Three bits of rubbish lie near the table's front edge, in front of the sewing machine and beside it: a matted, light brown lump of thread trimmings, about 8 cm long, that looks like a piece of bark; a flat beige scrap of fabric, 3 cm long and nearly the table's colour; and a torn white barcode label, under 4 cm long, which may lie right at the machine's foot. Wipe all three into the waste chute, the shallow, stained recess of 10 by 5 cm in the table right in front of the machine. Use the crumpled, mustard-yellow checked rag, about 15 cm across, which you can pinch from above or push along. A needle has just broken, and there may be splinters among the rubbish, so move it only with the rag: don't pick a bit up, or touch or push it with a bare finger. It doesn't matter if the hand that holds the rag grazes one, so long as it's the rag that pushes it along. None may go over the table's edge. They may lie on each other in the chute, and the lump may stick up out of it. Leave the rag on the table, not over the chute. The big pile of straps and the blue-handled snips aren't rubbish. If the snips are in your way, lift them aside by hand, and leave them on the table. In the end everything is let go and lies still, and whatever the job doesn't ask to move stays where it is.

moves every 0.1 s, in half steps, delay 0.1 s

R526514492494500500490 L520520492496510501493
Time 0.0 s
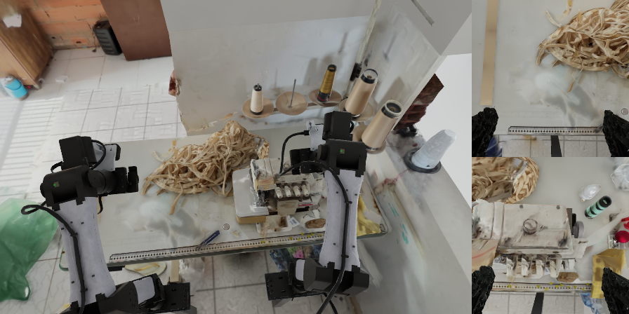C557 R550670356492588546599504509094 L411669340497588548600500508094

R550528482490500499491 L541542485491520503493
R565538475486498497495 L555552479493526504500
R561546471482492498490 L560544475499530507492
R555548468482488501490 L557536478503530509492
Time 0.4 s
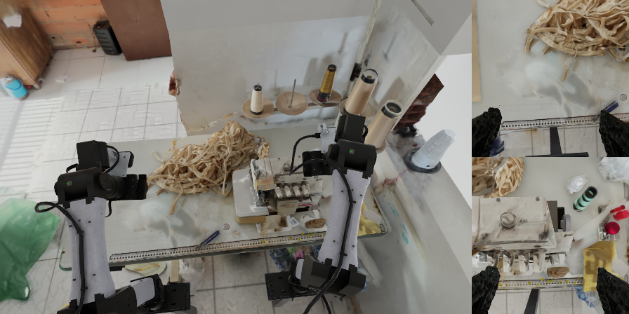C557 R561673354497590544600502503081 L419679337503592539600498497084

R551550466479486504494 L554536481503530509500
R551552464479486504490 L554540483500530508493
R550552462477486506490 L552544485500530508493
R547550462477486506495 L552544485501530507500
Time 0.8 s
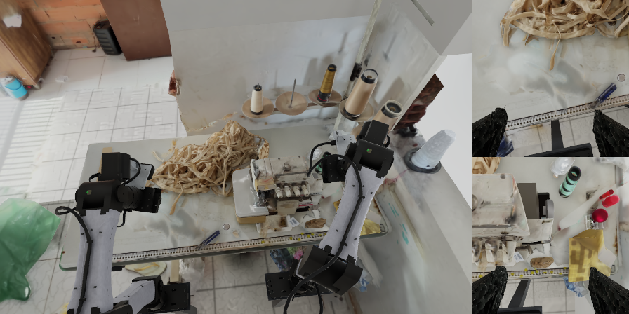C557 R573680350499593536600500503067 L428688333507594534598500480074

R544554462476486504491 L552544485501530507492
R541558462475486506491 L554544483500530506492
R540560461475488506494 L552542485500530506500
R541566459470488504490 L554544483500528506493
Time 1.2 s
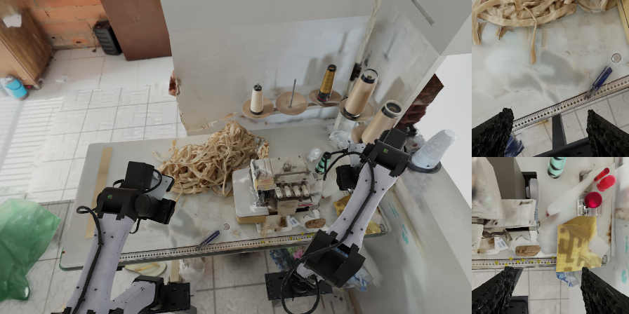C557 R583687346498596527600501505059 L438698329510596527593501464066

R541570459467488501491 L555544485501528504493
R540572461466490500495 L555544485500528503500
R543574461465490498491 L554544486500526503492
R547574462466492497491 L557546486499524501493
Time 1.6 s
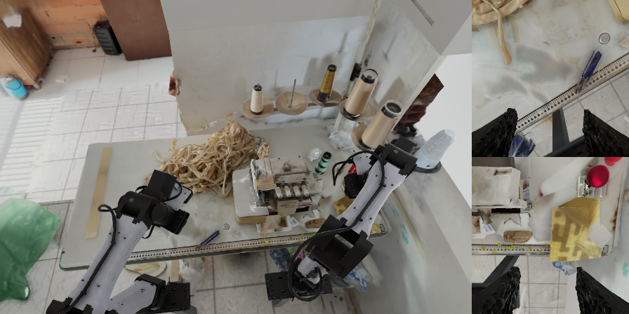C557 R589697341496599513600503508046 L447707325511597521585502447056

R548574463466492497495 L557550486497524503500
R548578463465494496490 L555556488494524503492
R545580463465492496490 L554562489494522503493
R538574465467494496495 L550558490496520501500
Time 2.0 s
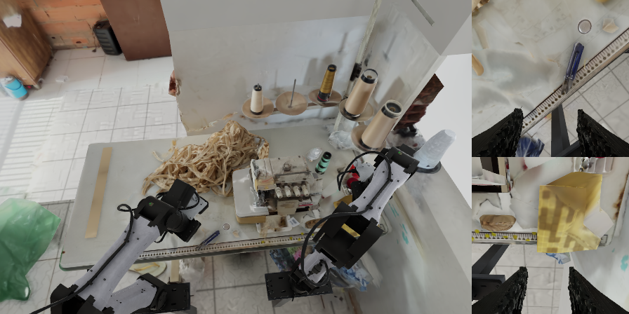C557 R597709338498600498600503509033 L456716322512598515576501435046

R533576468469494497500 L545562495497520503500
R528574472470494496500 L541560502499516501500
R523570475472496497500 L537560503499514501500
R514550477479496498500 L525538506501510499500
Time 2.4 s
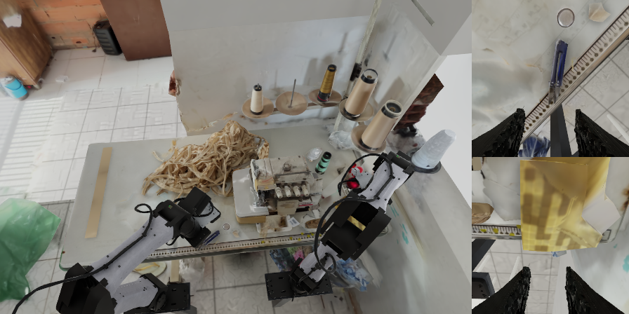C557 R601719335499599487599502510033 L461726320511599510569499428046

R507542482482496498500 L521530507503508497500
R503536483483496500500 L517526506504508499500
R500540483482498501500 L516532502500510500500
R497538480482498504500 L511530500499510501500
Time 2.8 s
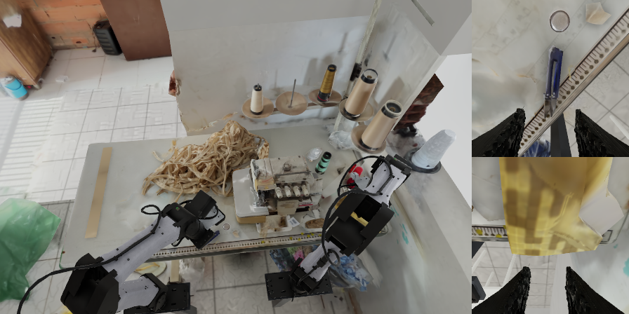C557 R604725334502598481599500511033 L464732321512599510567499425046

R494534483483498503500 L511524503499508501500
R492528483486498503500 L510520501500508500500
R492526483486498503500 L510520499500508500500
R490526484484498504500 L509522497499508501500
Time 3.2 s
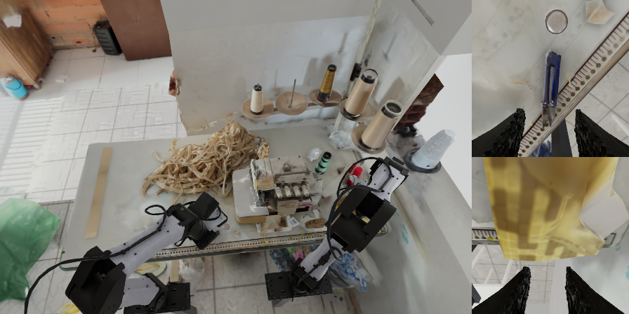C557 R605729333503598478599500511033 L465735321512599509565499424046

R490528484484498504500 L509522497499508501500
R487522484484498504500 L506516497499508501500
R485516484487500504500 L504508496
R486510486487500504500 L503504497
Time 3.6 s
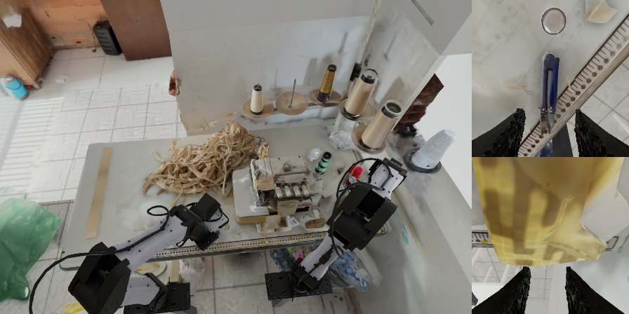C557 R606731334503597477599500512033 L466737321512599509564499423046

R485510484489500506500 L501504496
R485510484489500506500 L501504496
R485508484489500506500 L500504494
R485508484490500504500 L500504494
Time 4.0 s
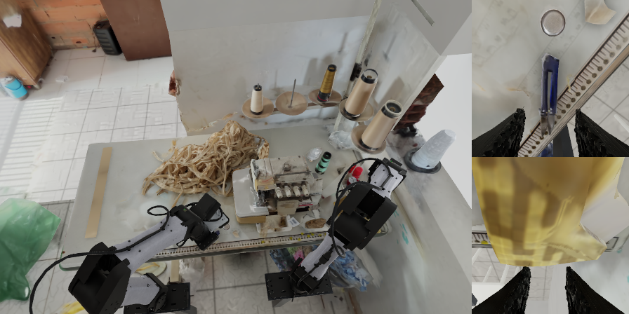C557 R605732333503597476599500512033 L466737321512599509563500423046

R486504486490500504500 L501502496
R490500487493500504500
R493498490494500503500
R494496491
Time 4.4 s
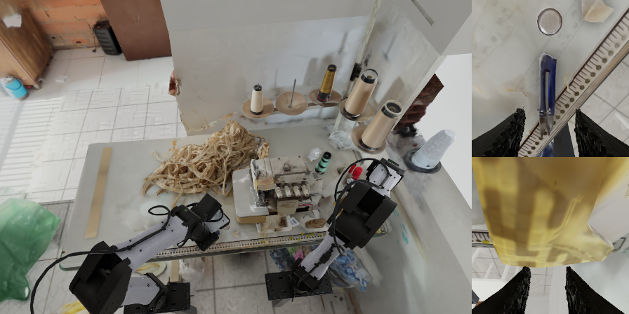C557 R604733332502596473599501512033 L466738321511599509562500422046

R494496494
R497498497
hold
hold
